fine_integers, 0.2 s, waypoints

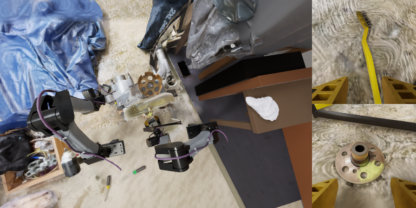R 124 13 38, 84 25 -48, 30 -95 3, 63. L 372 262 52, 45 -52 -73, -55 -80 23, 38. Camera 174 33 849, 8 -10 -99, -18 -98 9
12442,1264,3830,-25660,-4120,-15271,6256,37239,26223,5220,25005,-6586,8552,3826

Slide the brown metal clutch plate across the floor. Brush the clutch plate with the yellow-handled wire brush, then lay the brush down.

13696,2100,4648,-24873,-3559,-16240,6194,37614,25496,5268,24569,-6611,8686,3813
